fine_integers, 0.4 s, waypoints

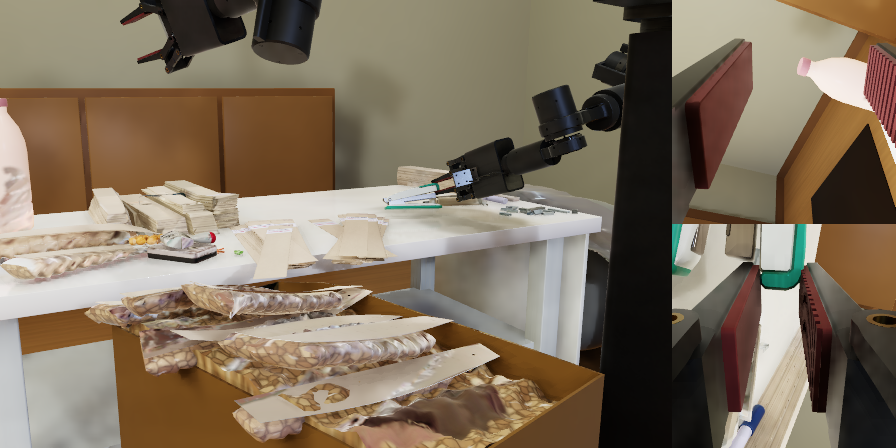R 502 -193 64, 92 -26 -30, 32 6 94, 16. L 556 432 333, 99 2 -14, -12 -31 -94, 49. Camera -352 856 257, 73 -65 -20, -66 -75 0
50191,-19304,6360,14664,12898,7834,1632,55643,43234,33339,-15641,11047,-13380,4865

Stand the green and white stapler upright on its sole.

50336,-19072,4770,14034,12394,7904,0,44950,38722,21504,-12888,17073,-12700,4052
